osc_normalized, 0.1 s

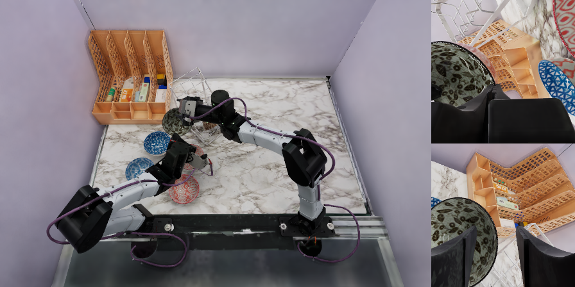R 382 173 254, 28 96 -6, 75 -18 63, 51. L 319 187 154, 91 -13 -39, -33 33 -88, 3. Camera -168 42 961, 49 -1 -87, -1 -100 0

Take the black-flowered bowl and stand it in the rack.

[-0.001, 0.001, 0.002, 0.000, 0.000, 0.000, -0.10, 0.000, 0.000, 0.000, 0.000, 0.000, 0.000, 1.00]
